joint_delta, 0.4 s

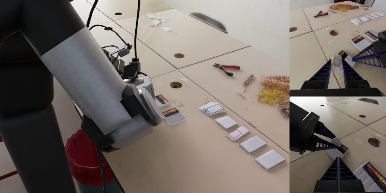R joints -31 -29 63 -90 -24 21 -81, 347 84 18, 42 72 -55, 87 -50 0, 5. L joints -17 55 -60 -105 -32 25 8, 373 139 26, 71 -43 -56, -51 -86 1, 34. Camera -47 -659 623, 40 69 -60, 87 -50 0

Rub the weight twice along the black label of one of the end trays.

R504500502502501511501499 L485492482499524526514486
